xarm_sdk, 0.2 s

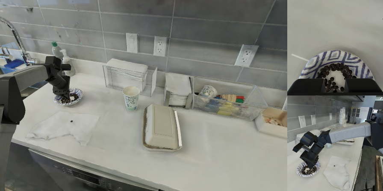R 538 228 34, 53 22 -82, 39 -92 0, 5. Camera 53 -374 564, 75 24 -62, 32 -95 2
arm.set_servo_cartesian([537.6, 227.7, 33.8, -179.9, -35.2, 22.6])
arm.set_gripper_position(61)

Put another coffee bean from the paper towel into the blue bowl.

arm.set_servo_cartesian([537.0, 226.1, 37.0, -179.7, -35.0, 22.5])
arm.set_gripper_position(0)
